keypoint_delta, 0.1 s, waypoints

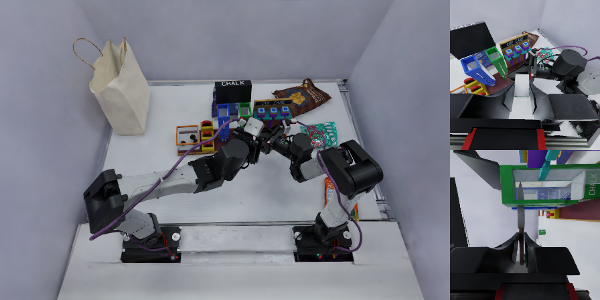R 92 781 505, -78 1 63, 0 100 -1, 12. L 94 698 428, 53 24 82, 85 -7 -52, 32. Camera 954, 0 87 49, 100 0 0

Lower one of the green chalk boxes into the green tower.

R501500500499512498499488498 L525471552425492549438493512
